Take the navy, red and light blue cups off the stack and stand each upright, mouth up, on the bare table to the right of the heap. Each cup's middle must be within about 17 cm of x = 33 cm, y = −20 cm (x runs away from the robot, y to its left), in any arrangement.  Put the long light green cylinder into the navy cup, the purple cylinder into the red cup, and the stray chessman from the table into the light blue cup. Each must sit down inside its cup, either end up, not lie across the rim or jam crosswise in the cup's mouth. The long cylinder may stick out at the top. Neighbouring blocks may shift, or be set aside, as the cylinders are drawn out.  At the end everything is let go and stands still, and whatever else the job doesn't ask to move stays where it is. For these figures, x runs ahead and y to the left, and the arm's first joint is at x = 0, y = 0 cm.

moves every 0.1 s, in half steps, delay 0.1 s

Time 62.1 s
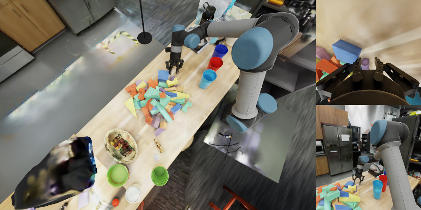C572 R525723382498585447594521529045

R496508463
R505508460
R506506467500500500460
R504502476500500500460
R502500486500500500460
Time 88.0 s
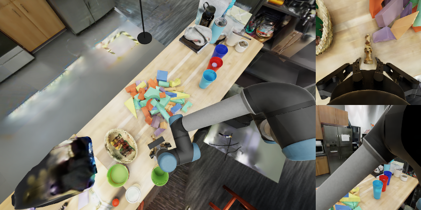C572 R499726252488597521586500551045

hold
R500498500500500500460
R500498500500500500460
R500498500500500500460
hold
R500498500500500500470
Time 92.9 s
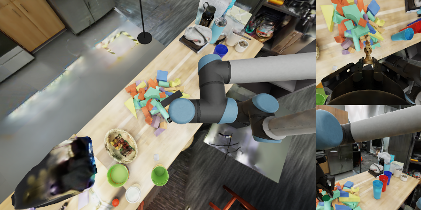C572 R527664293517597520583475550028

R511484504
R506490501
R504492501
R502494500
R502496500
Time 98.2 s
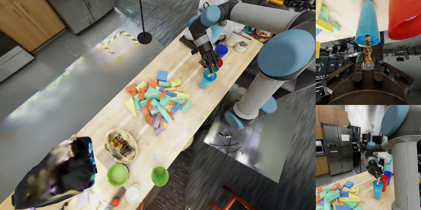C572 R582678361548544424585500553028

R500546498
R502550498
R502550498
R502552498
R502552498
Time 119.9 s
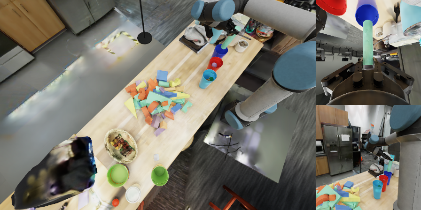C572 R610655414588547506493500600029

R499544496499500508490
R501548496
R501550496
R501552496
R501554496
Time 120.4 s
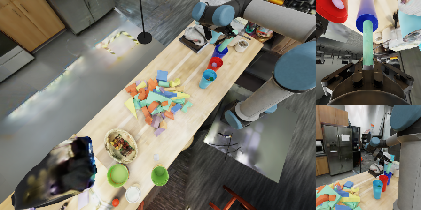C572 R610661414586550506493500600029

R501548496
R501548496
R501548496
R501550496
R501552496
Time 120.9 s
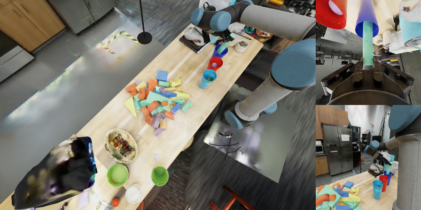C572 R610668414586550506493500600029

R501554496
R501556496
R501556496
R501550496
R501548496
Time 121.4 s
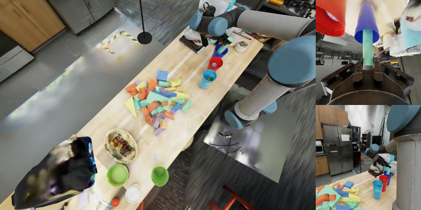C572 R610675414586550506493500600029

R501548496
R501550494
R501552494
R501554494
R501554496
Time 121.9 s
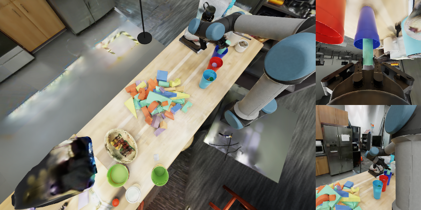C572 R610682414586550506493500600029

R501556496
R501550496
R501546496
R501540494
R501530494500500502514
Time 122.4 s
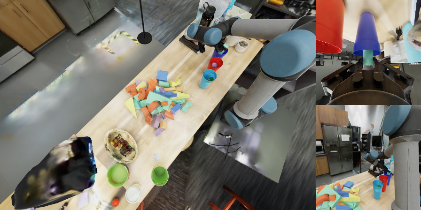C572 R610689414586550506493500600029

R501522494500500502513
R501514496500500500513
R501510496500500500513
R501506496500500500507
R501504496
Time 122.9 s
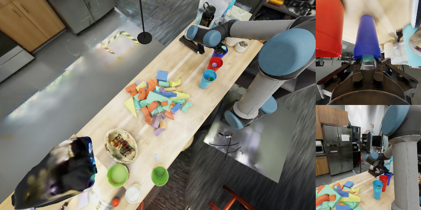C572 R610691414586551506492500600042

R501502496
hold
hold
hold
hold
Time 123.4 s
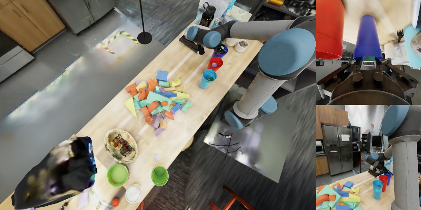C572 R610692413586551506492500600042

hold
R496486501
R494474501
R494474501
R492468501500500500514
R487464502500500500514
R486458501500500500514
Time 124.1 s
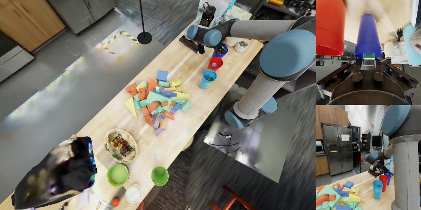C572 R609689413586551506492500600042

R484454501500500500513
R482452501
R484456501
R480456500502500500530
R477458502502500500530
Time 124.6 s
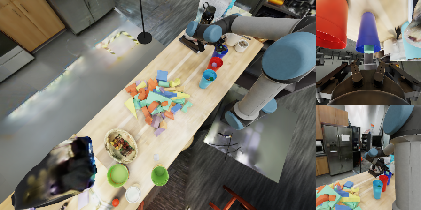C572 R607683413586550506492501600055

R473458501502500500530
R471456501500500500529
R469456501500500500515
R472460499
R480470500
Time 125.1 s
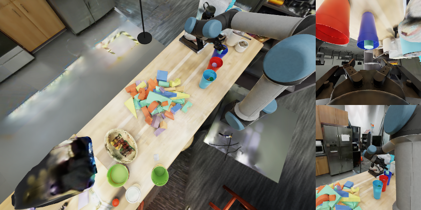C572 R604678413586550506492500600085

R486480501
R491486503
R496492501
R498494502
R498496502
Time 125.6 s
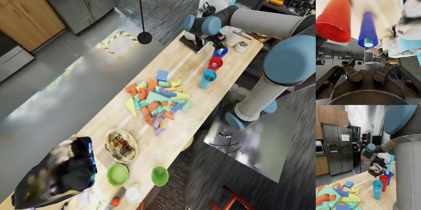C572 R602675413586550506492501600085

R500496502
hold
hold
hold
hold
hold
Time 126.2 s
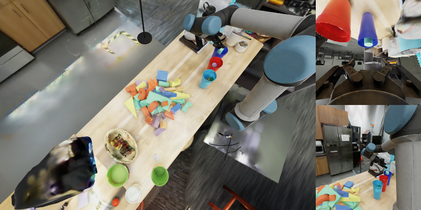C572 R601674413586550506492500600085

hold
hold
hold
hold
hold
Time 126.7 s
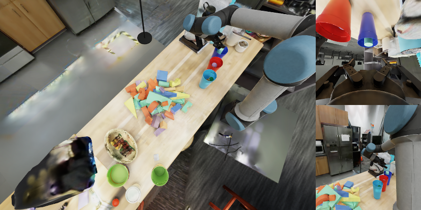C572 R601674413586551506492500600085

hold
hold
hold
hold
hold
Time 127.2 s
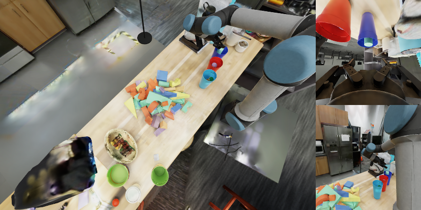C572 R601674413586551506492500600085

done
